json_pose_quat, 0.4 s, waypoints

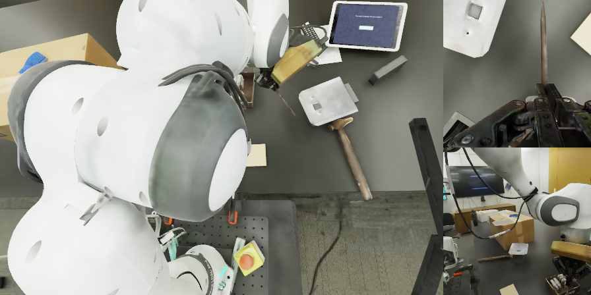R 560 -221 241, -10 -5 -99, -64 77 3, 10. Camera 147 -203 954, 28 20 -94, 3 -98 -20
{"arm": {"position": [0.560, -0.221, 0.241], "rotation": [0.056, 0.340, -0.939, 0.005], "gripper": 0.010}}

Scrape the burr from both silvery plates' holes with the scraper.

{"arm": {"position": [0.581, -0.264, 0.201], "rotation": [0.097, 0.489, -0.865, 0.048], "gripper": 0.000}}
